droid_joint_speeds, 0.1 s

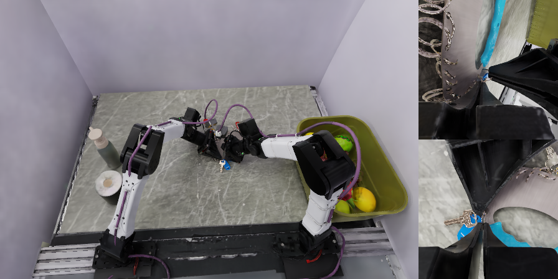R joints 26 106 55 0 -28 -28, 347 -66 33, 29 66 -70, 91 -42 -2, 3. L joints -26 142 101 -29 58 -21, 362 -37 25, -21 -85 -49, -15 -46 87, 2. Camera -141 19 881, 57 -2 -82, -6 -100 -2

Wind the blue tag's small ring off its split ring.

[-0.17, 0.08, -0.52, 1.19, -0.38, 0.24, 1.00, 0.00, -0.01, -0.02, 0.01, -0.01, -0.01, 1.00]
